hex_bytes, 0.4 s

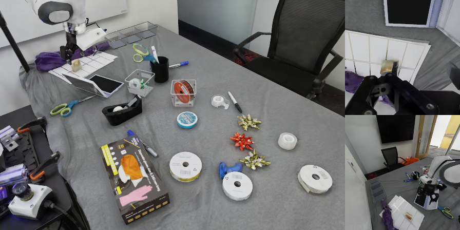R -469 484 941, -34 92 20, -48 1 -88, 78. Camera 615, -4 67 74, 100 6 0

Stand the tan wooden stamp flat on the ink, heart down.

6BF66899A7E852A7FE1DA
